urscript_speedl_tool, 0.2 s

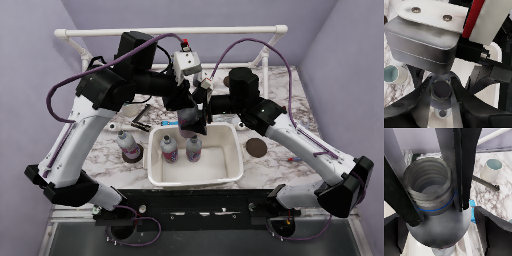R -20 524 347, -98 19 7, 7 1 100, 84. L -2 450 347, 85 47 22, 25 0 -97, 26. Camera 855, 0 87 49, 100 0 0

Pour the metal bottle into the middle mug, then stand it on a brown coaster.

speedl(in_tool([-0.007, 0.005, 0.003, -0.02, -0.02, 0.02]), a=5) # right
rq_move(39) # right
speedl(in_tool([0.000, 0.000, 0.000, 0.00, 0.00, 0.00]), a=5) # left
rq_move(202) # left
